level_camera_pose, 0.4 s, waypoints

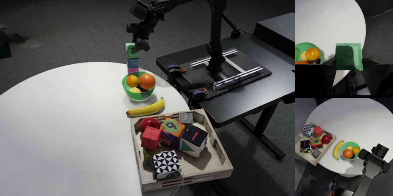R -70 597 999, -54 84 -8, -14 1 99, 43. Camera 741, 0 67 74, 100 0 0
R483649500446584492486501599043

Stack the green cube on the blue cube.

R483650500447584492486500599068
